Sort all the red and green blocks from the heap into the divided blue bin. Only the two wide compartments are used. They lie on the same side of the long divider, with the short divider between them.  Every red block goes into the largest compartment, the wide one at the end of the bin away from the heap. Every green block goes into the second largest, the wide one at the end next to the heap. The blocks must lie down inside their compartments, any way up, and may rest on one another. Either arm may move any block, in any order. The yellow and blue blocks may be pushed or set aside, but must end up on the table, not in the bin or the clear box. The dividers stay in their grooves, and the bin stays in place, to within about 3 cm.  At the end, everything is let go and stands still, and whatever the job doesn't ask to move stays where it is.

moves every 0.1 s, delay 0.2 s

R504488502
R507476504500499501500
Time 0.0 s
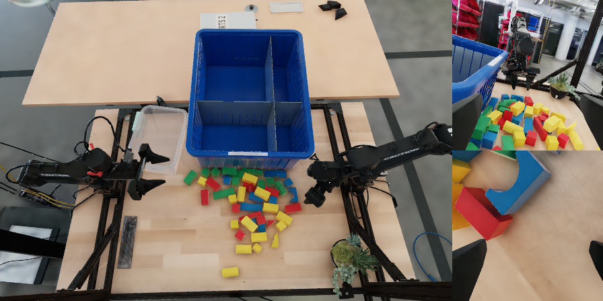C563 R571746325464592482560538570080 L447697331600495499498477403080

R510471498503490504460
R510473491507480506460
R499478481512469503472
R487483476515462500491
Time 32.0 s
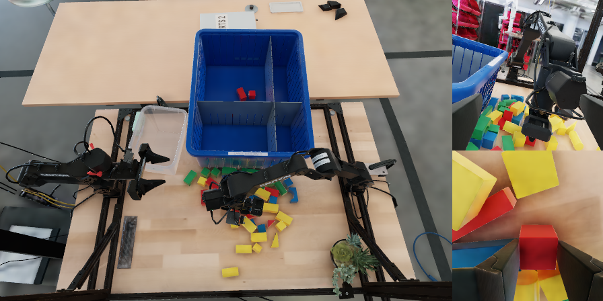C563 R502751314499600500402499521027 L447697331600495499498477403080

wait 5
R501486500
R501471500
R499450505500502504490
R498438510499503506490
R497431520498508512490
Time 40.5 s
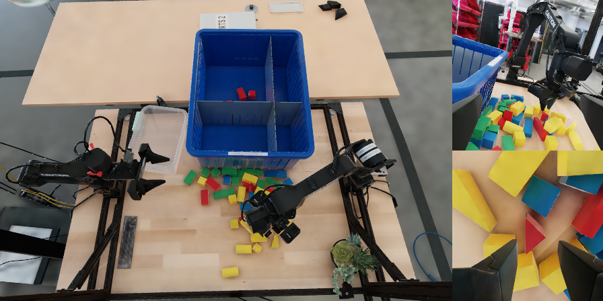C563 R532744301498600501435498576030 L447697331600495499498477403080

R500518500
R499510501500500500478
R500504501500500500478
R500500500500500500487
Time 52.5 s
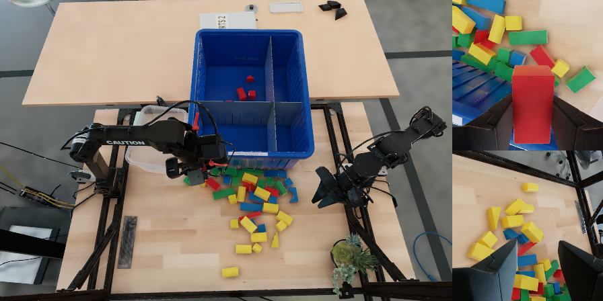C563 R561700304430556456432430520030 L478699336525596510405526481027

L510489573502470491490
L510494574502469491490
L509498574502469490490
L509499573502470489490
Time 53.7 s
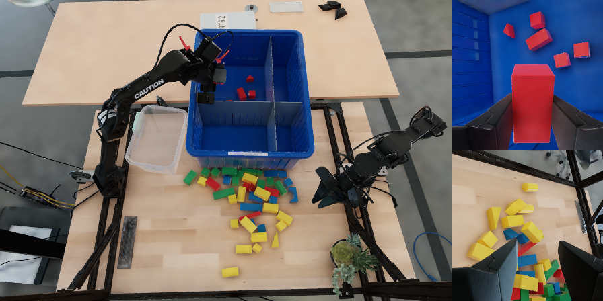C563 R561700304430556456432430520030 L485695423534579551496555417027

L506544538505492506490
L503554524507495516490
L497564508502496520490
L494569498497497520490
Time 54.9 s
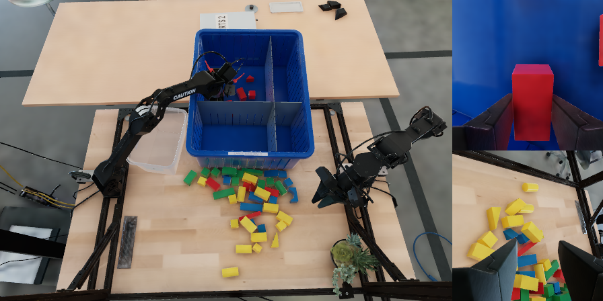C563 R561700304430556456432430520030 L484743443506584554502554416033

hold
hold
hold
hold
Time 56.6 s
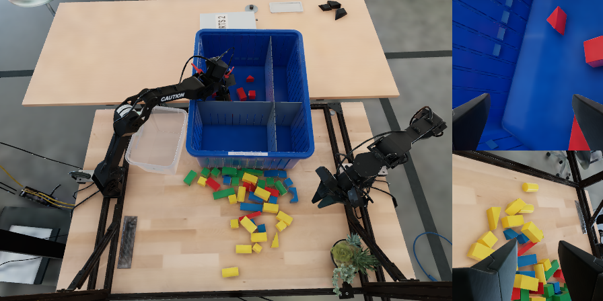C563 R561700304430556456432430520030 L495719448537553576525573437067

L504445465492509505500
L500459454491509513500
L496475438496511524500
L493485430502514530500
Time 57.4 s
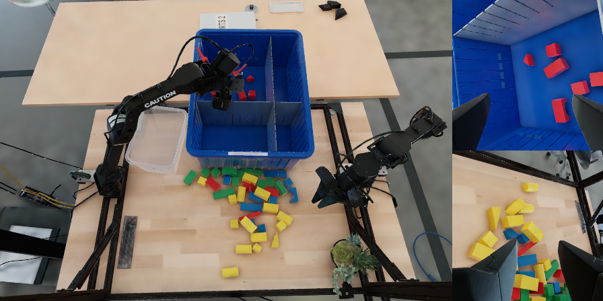C563 R561700304430556456432430520030 L500689410538570561478571433067

L492502426509527526500
L493503425508528525500
L493505425506529522500
L492506426505528520500
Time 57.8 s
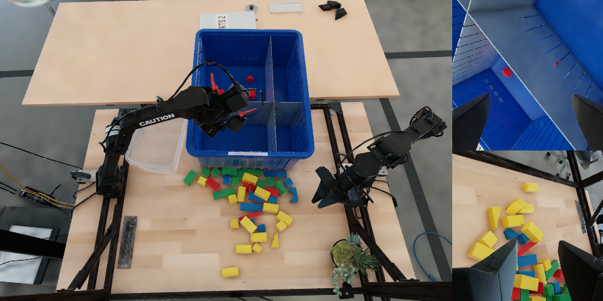C563 R561700304430556456432430520030 L499689380531576557432559458067

L492513430502524516500
L493519432500520514500
L495531448500514513500
L496539462500509512500
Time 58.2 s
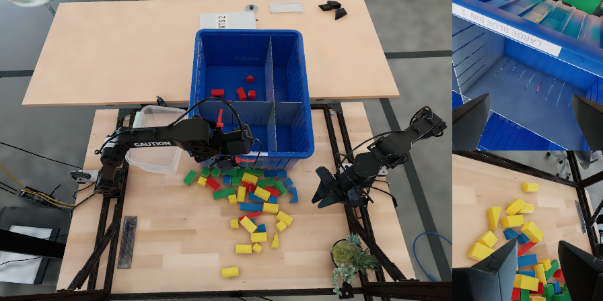C563 R561700304430556456432430520030 L497693350530582549409539490067

L498556483503507515500
L499567494506508518500
L500564506506508517500
L501556511505508514500
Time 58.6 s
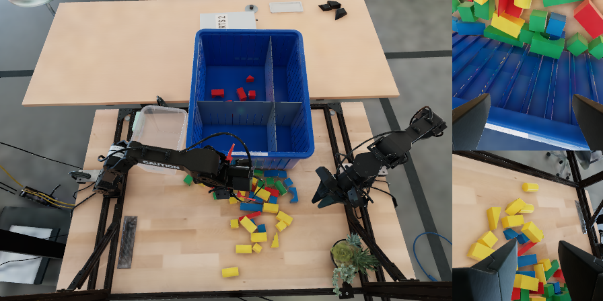C563 R561700304430556456432430520030 L496711337520586546402521503067

L501540511502506510500
L500530508501505508500
L500514504500503503500
L500505501
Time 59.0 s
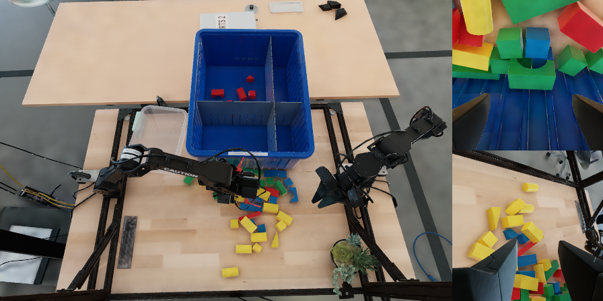C563 R561700304430556456432430520030 L495732341508587549401502513067

hold
hold
hold
hold
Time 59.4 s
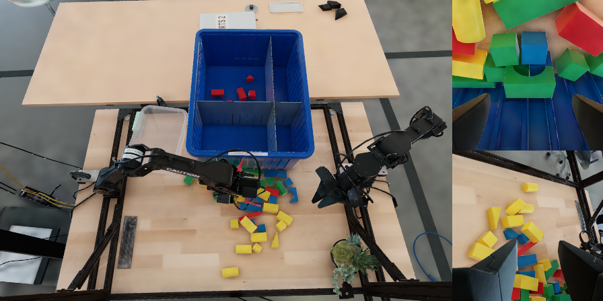C563 R561700304430556456432430520030 L495735342507587549401500515067

L501508505
L503517510
L503523513
L503523513
L502521512
L502519511
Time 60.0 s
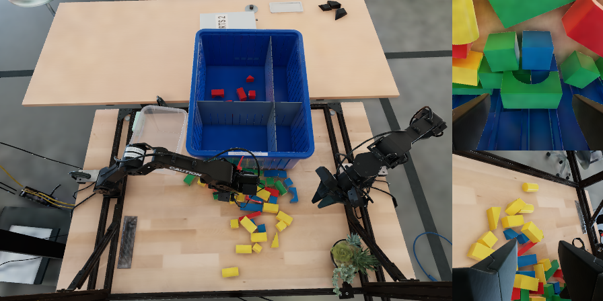C563 R561700304430556456432430520030 L496740345508587549401500515067

L501511506501500501474
L500504502500500501474
L500500500500500500483
L499501501500500500487
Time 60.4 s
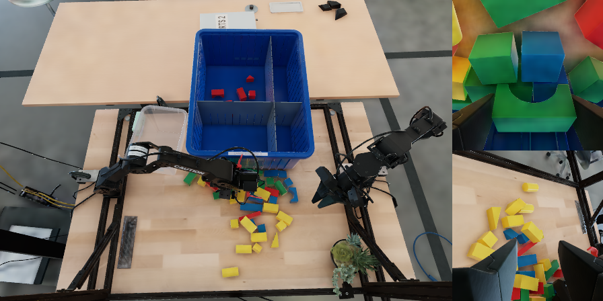C563 R561700304430556456432430520030 L496747349507587549401500515056

L500501501500500500487
L500500500500500500487
hold
hold
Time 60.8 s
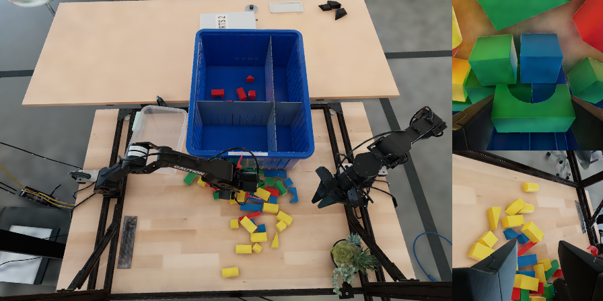C563 R561700304430556456432430520030 L496747349507587549401500515054

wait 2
L499486498
L499472496
L499453486504500497490
L499442476509500493490
L499435469507501489490
L500433468503502487490
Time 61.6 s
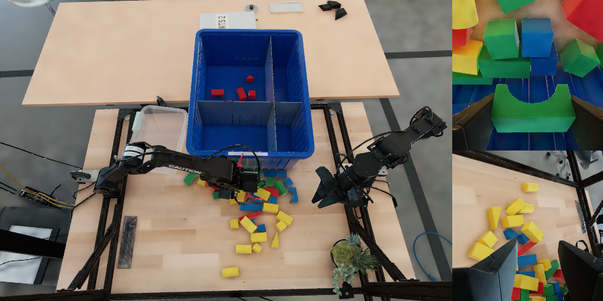C563 R561700304430556456432430520031 L496734345509585552401501516054

L501436480500506488490
L501440492501509491490
L502450513502509496490
L503460526504509500490
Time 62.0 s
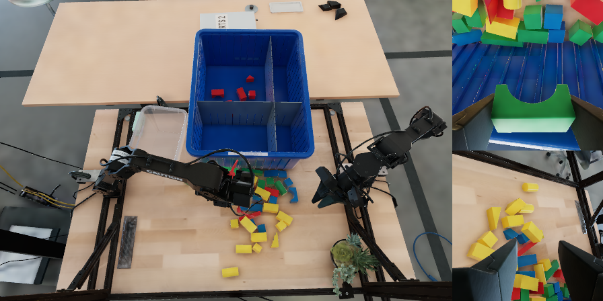C563 R561700304430556456432430520031 L497708335525579555404516521054

L505479545500505502490
L507491556495501501490
L509511563485493499490
L510524563479489497490
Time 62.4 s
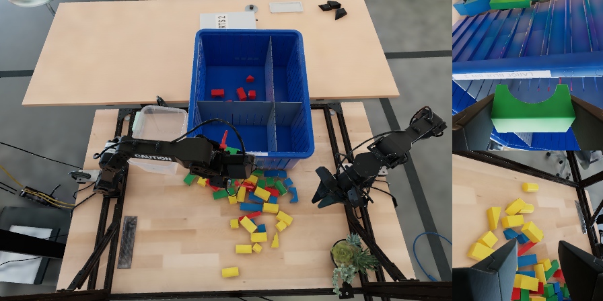C563 R561700304430556456432430520031 L498695348531579553406516531054

L510536562476487496490
L509541559477487496490
L506549552487488501490
L502557547496488506490
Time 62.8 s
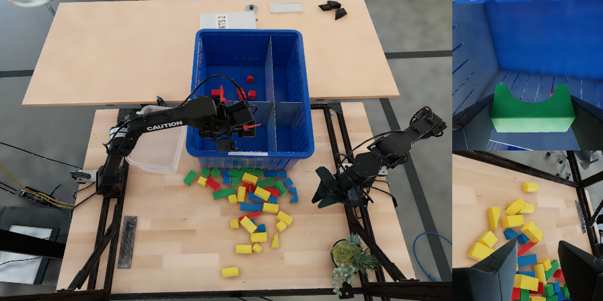C563 R561700304430556456432430520031 L501705374528590534404527509054

L496563535512492514490
L491566528523495520490
L492558518522498517490
L495549513515500511490
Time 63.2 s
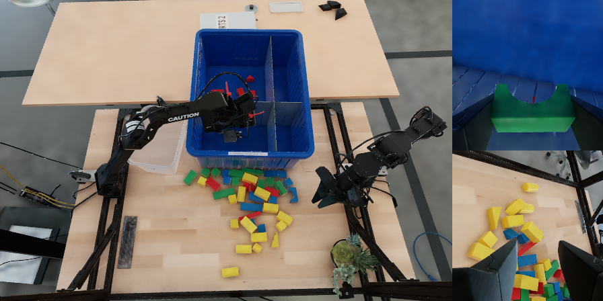C563 R561700304430556456432430520031 L499729391512591539401515496054

L499534511506501505490
L500525508502501502490
L501510504500500500514
L500504501500499500514
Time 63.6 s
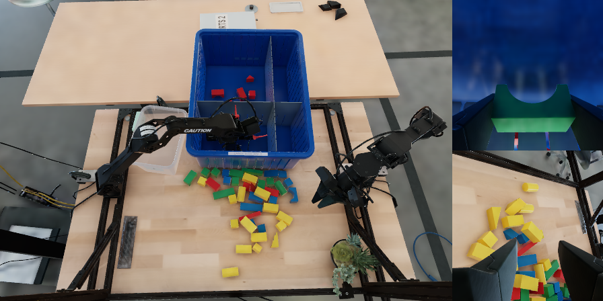C563 R561700304430556456432430520031 L497746395499584555400500498054

L500500500500500500511
hold
hold
hold
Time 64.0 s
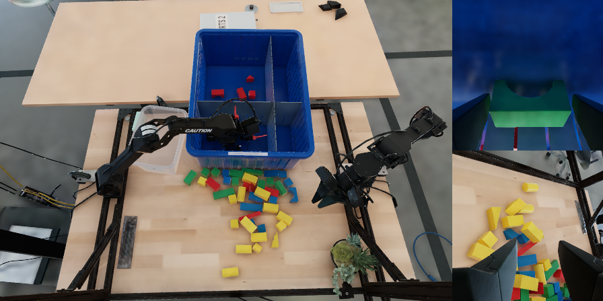C563 R561700304430556456432430520031 L497749396499584554400500497067

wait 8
L500488495
R500500499 L499475491
L503456489493499493500
L506444488486498487500
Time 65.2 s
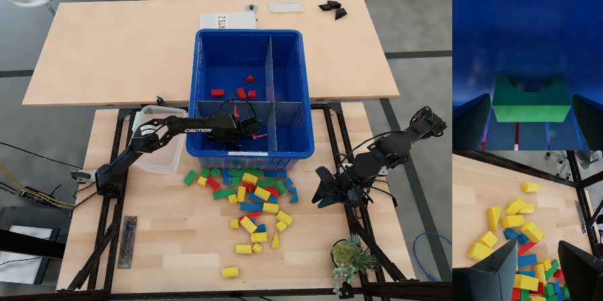C563 R561700304430556456432430520031 L497746395499584554400500498067

L506437486483501483500
L505435480484504483500
R491505503498507495507 L494444471493506490500
R482509506497514490507 L485450464501507495500
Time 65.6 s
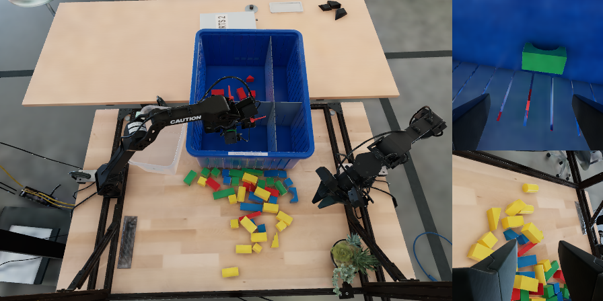C563 R561700304430556456432430520031 L500723390515591539402518495067

R469517511494526485505 L472461457508508499500
R460524513492534482500 L464467453509508499500
R452527516490541484500 L459474451508508497500
R449529518490544486500 L457477450505508495500
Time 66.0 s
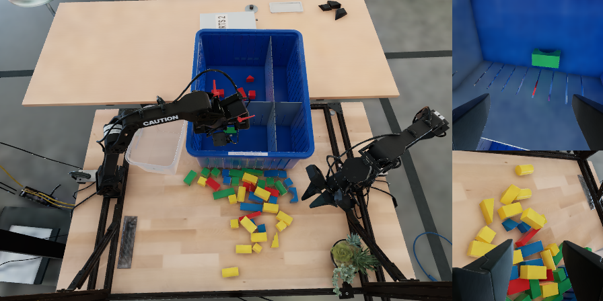C563 R552704307429564470430442541037 L493704375526588539403525507067

R447530520490546492500 L456483449500508492500
R445530520491547496500 L456488447495509490500
R443530521490547502500 L456498445488509488500
R442531522490547507500 L456505445483509487500
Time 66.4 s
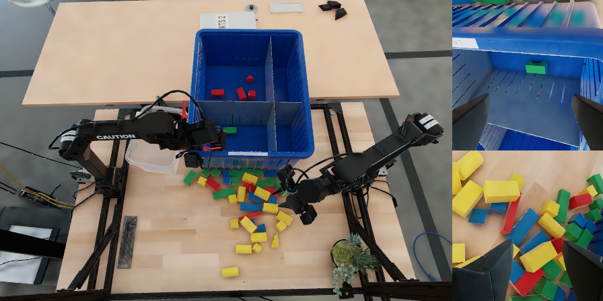C563 R531717314434575505461460583037 L477694353538583540408533519067

R443532523488545513500 L456512444480512487500
R443530524488543516500 L456513444479514486500
R451526523487536517500 L457515444478518487500
R458523520488530517500 L457514445478521487500
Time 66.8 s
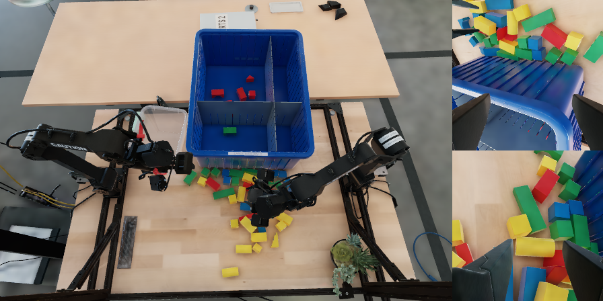C563 R508730322439571535523473594037 L460695330558580514419555522067

R469517514491521514500 L461512452480521488500
R477512511493516511500 L466510457483521490500
R489506505496508505500 L475508470487516493500
R496502502499503502500 L481506477491512494500
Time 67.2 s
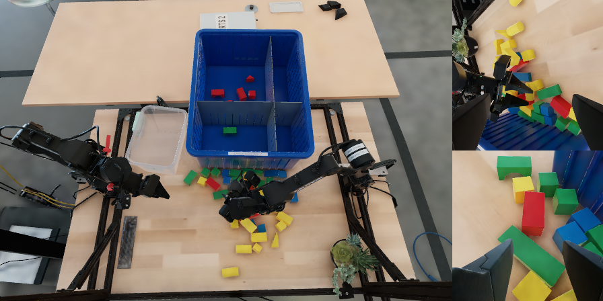C563 R492738329441565548561496579037 L444700309571566475438575523067

L490503489495506497500
L497502496
hold
hold
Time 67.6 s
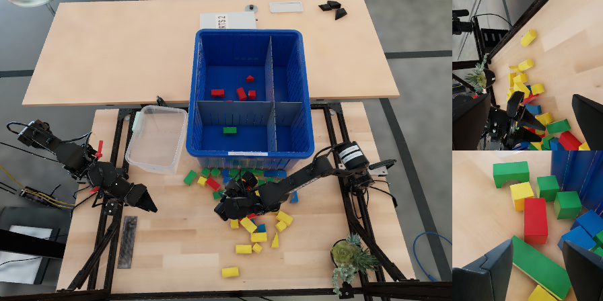C563 R490739330441564550564499576037 L438702301571557458447582523067

hold
hold
R495507505
R489514509
R484516513
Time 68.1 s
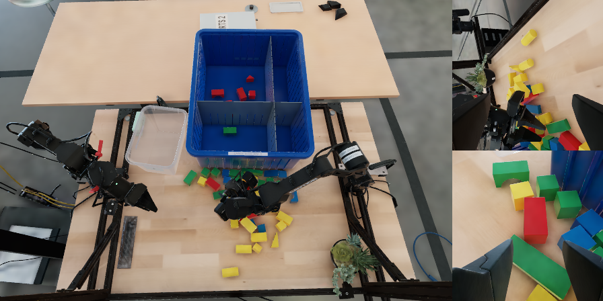C563 R490740330442564550564499576037 L438702301571557458447582523067

R484515513
R484515514
R484516513
R485514512
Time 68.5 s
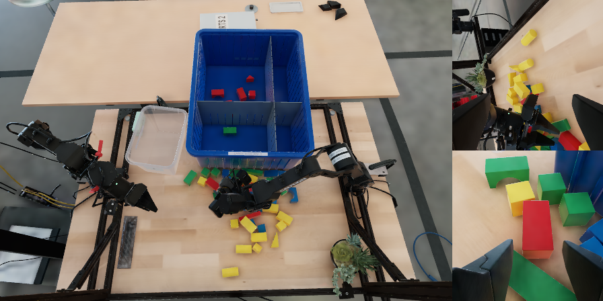C563 R485746335442564550565499576037 L438702301571557458447582523067

R487511509
R493506505500499500475
R497502501500499500475
R499499500500499500484
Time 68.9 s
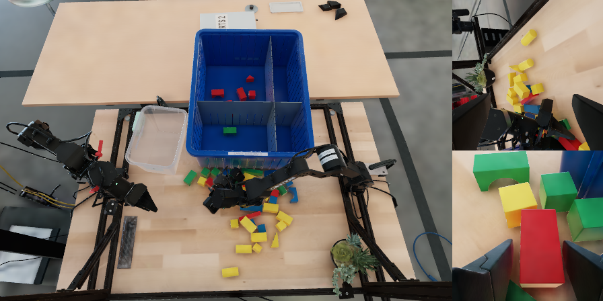C563 R480752339442564550565499576037 L438702301571557458447582523067

R500500500500500500486
R500500500500500500486
R500500500500500501486
hold
hold
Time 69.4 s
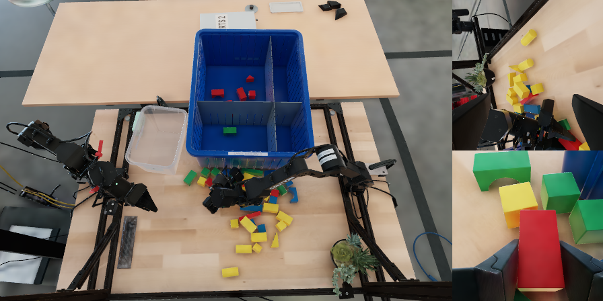C563 R479752339442564550564499577027 L438702301571557458447582523067

hold
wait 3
R500486500
R500473500
R499453495503503501490
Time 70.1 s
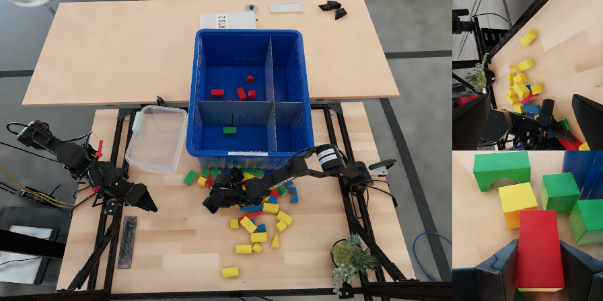C563 R479752339441564550564499577027 L438702301571557458447582523067

R500441491507506503490
R500431486511506503490
R501429485513504502490
R502430491510498497490
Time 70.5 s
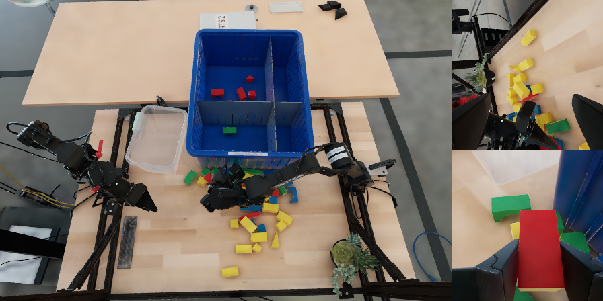C563 R479733337442559556567495574027 L438702301571557458447582523067

R502430498506493493490
R504441514502493492490
R506451524499494493490
R508467543495497493490
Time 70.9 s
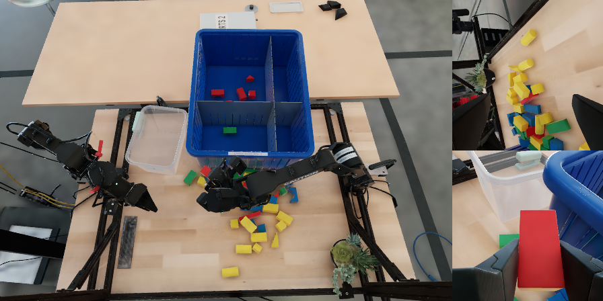C563 R479705334442555561564483575027 L438702301571557458447582523067

R509476556493500493490
R511487566493502494490
R512493569493501495490
R512497570494500496490
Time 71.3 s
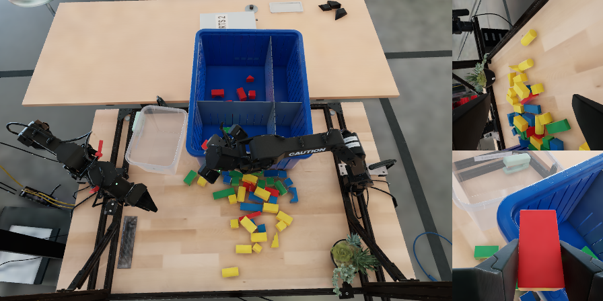C563 R481693349446563556560482578027 L438702301571557458447582523067

R513498569496500497490
R514500569497500499490
R514501569
R515506569497500502490
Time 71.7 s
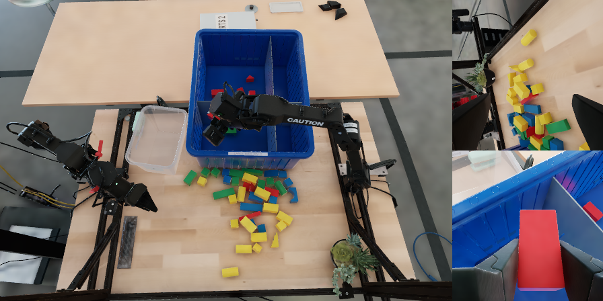C563 R485691378451571551560485578027 L438702301571557458447582523067

R516509569496501503490
R516516567494502504490
R517522564493503505490
R516531561492505505490
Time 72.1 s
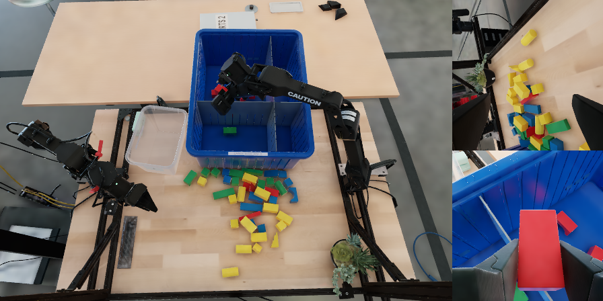C563 R491693406450572548561490579027 L438702301571557458447582523067

R515536559492507504490
R515543554498504498490
R513548550505501493490
R509553543510498488490
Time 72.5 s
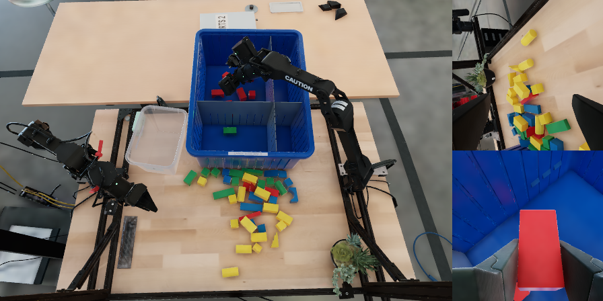C563 R498707434450575544568502573027 L438702301571557458447582523067

R506556538511497486490
R500551527508497490490
R496544519505498494490
R495530512
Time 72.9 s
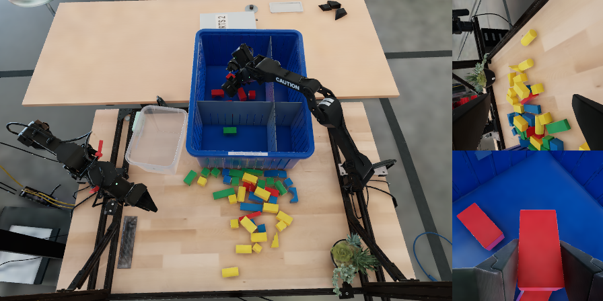C563 R501729451460576552565483574027 L438702301571557458447582523067

R495521507
R497509504500500500514
R498503501500500500514
R500500501500500501511
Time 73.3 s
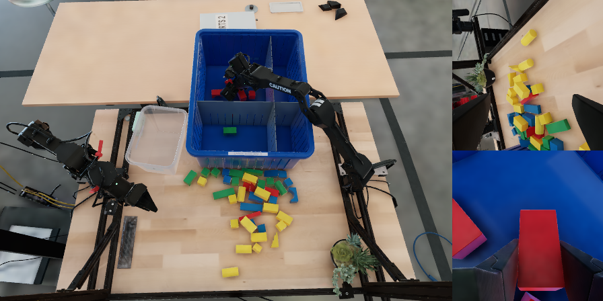C563 R499741455462576554563479575028 L438702301571557458447582523067

hold
hold
hold
hold
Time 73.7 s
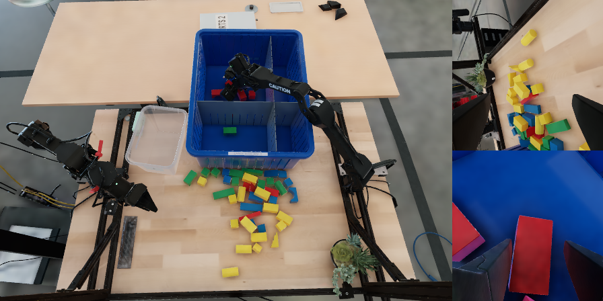C563 R499741455462575554563479575039 L438702301571557458447582523067

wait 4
R505489492
R510480485
R512461477499498501500
R509448472499496503500
R506438468495497507500
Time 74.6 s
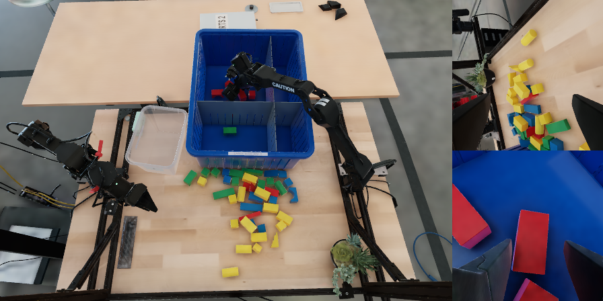C563 R502735452461575553563479575039 L438702301571557458447582523067

R504436466492498510500
R508443456492499508500
R513452448495498504500
R518464440499496498500
